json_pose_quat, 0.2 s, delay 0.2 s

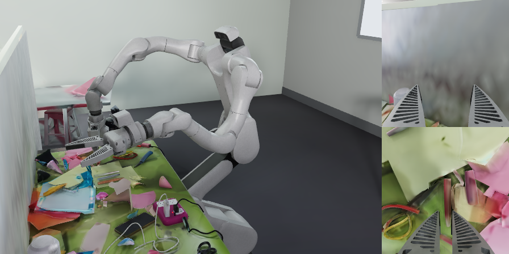R 409 -263 22, -6 -13 -99, 93 -36 -1, 27. L 609 391 329, 98 19 -11, 20 -98 8, 119. Base. Camera 741 1530 821, -40 -85 -34, -91 42 0
{"right": {"position": [0.409, -0.263, 0.022], "rotation": [0.037, 0.823, 0.564, -0.060], "gripper": 0.027}, "left": {"position": [0.609, 0.391, 0.329], "rotation": [0.038, -0.737, -0.101, -0.667], "gripper": 0.119}, "base": [0.000, 0.000, 0.000]}

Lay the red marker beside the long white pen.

{"right": {"position": [0.410, -0.264, 0.019], "rotation": [0.039, 0.822, 0.565, -0.058], "gripper": 0.029}, "left": {"position": [0.608, 0.391, 0.329]}}
